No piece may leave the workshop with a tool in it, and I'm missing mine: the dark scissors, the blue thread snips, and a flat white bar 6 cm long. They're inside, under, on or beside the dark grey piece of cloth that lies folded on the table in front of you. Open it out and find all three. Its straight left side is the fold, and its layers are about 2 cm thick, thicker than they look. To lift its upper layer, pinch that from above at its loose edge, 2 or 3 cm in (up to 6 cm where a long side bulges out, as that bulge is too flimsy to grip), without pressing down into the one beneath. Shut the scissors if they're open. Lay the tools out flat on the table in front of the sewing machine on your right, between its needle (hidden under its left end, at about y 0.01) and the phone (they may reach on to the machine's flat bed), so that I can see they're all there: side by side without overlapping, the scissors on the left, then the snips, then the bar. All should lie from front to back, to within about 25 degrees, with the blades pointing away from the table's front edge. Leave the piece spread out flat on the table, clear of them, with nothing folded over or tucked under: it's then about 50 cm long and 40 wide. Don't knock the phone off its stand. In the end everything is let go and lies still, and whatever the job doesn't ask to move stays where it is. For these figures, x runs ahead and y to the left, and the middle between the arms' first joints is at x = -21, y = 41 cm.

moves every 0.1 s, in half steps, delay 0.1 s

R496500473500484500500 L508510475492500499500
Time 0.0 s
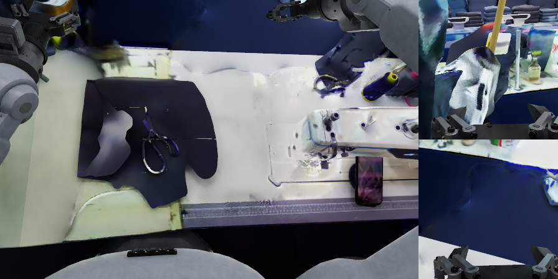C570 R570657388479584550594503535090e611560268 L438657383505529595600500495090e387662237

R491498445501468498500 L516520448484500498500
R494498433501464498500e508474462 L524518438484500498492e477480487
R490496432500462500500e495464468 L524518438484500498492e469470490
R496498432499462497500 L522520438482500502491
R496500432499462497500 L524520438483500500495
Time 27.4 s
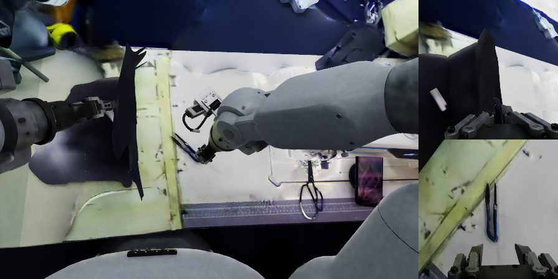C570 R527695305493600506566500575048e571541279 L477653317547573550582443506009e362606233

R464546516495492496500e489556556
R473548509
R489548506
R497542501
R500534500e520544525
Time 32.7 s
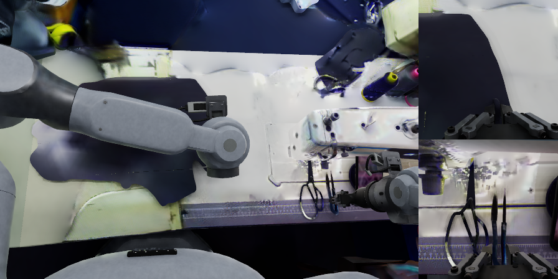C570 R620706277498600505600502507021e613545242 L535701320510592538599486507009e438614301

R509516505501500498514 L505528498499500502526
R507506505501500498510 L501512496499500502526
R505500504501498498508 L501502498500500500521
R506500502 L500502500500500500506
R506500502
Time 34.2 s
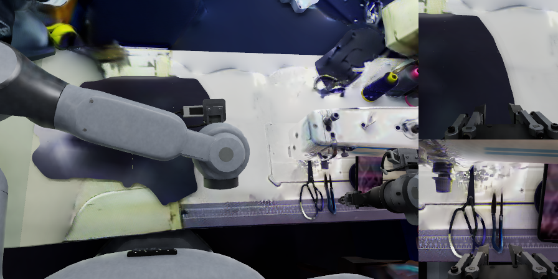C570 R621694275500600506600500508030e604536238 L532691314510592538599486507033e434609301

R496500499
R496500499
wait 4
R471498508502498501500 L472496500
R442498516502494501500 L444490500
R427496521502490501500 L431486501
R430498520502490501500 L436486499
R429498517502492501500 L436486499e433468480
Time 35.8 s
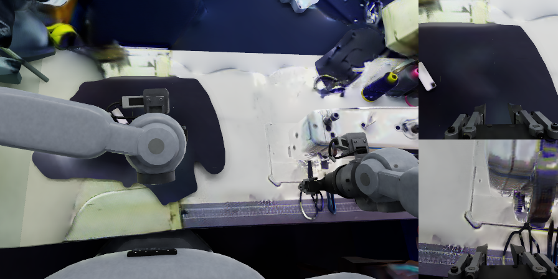C570 R592693284497600509598501518035e601535242 L504686314510592538599487507033e406602292

R429500517500490500500 L434490498
R430498520502490501500 L434492498
R430498520502490501500 L434492498
R430498520502490501500 L432492497e436482443
R430498520502490501505 L432494499e438484439
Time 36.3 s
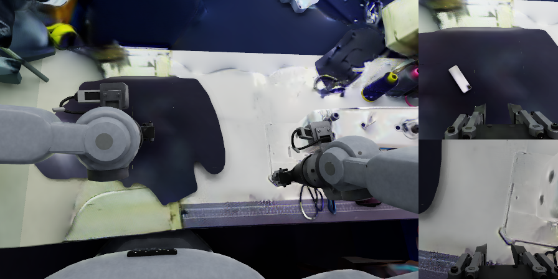C570 R576692289496599510597501525036e600536248 L489684314510592538599487507033e390600281

R430498520503490499505 L432494499
R429500522503490499505 L434494500500500500506
R428500519502490501500 L434494500502500501506
R432498521504490501500 L432496499502498501507
R432498525504490501500 L432498497
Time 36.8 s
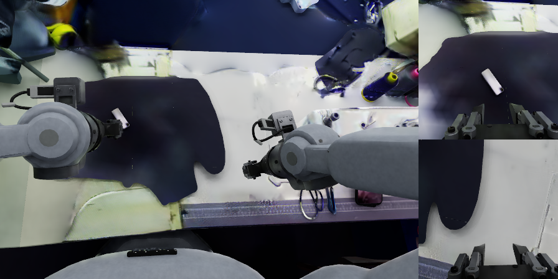C570 R556692294495599511594501533042e593537259 L469682314509592538599487507039e374597262

R432498525502490501500 L432498499500500500505
R432498527503490499500e478516541 L432498499
R429498528504492500500e482518540 L432496499
R426498525503492503500 L434496500
R430498526503490503500 L433498502501498498505
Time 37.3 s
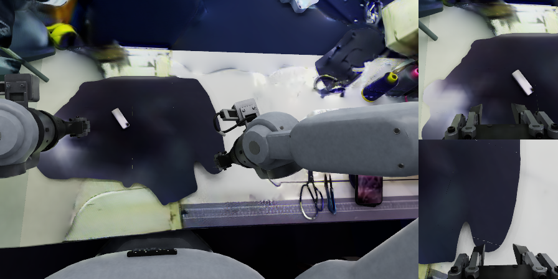C570 R538691299494599513592501540042e586539269 L452681313509592538599487506044e364599241

R432498527504492501500 L431498501503498499505
R430498526502492501500 L426498502502498501506
R430498526502490501500e487530540 L429498500
R429498528504492501500e499538542 L428498502500498500505
R424498524503494503500 L428498502
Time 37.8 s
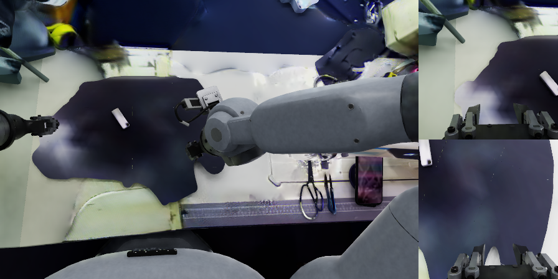C570 R523690305493599514588500547042e578542277 L436680313510592539599487506050e360601223

R426498525504492501500 L456498502
R428498526504492501500e487540540 L483498504
R430498525502492501500e500550543
R425498522500492504500
R423496526503492503500
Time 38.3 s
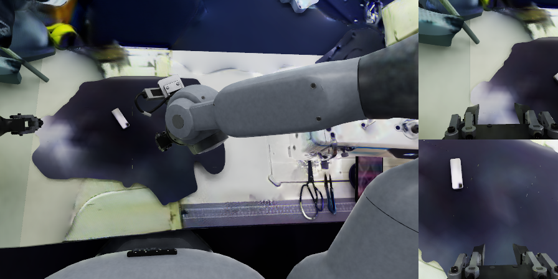C570 R505690310490598515585500553042e574550287 L427680313509592539599487507053e360602215

R428496526502492501500e477544536
R457498518e510552534
R458500514500498504500
R454498514501496503500
R453498516502494501500e492542527
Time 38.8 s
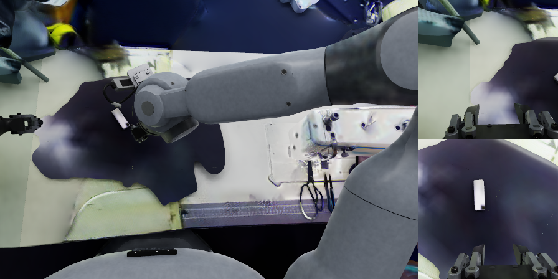C570 R490689315488598516582501558042e569559294 L427680313509592539599487507053e360602215

R472500511e516552525
R476500506
R475498510501498503500
R477498510e504540517
R480500507e512548520
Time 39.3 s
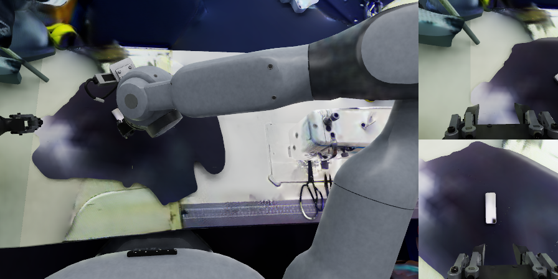C570 R483689317487598517580500560042e568566298 L427680313509592539599487507053e360602215

R479502505499500502500
R482500508
R484500507500498500500e502532511
R484500507e508540514
R488500504
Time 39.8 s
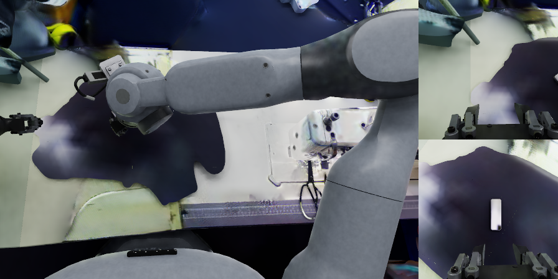C570 R480689318487598517579500562042e569573301 L427680313509592539599487507053e360602215

R494500504
R499500504
R499500504
R499500504
R499500504
hold
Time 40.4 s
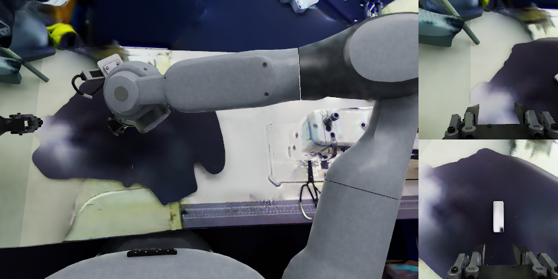C570 R478689318487598516579501562042e569576302 L427680313509592539599487507053e360602215

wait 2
R488514519497500497500
R475530537493500495500
R469538546491502495500
R472540545490504492500e458560520
R480544531493502495500e476568518
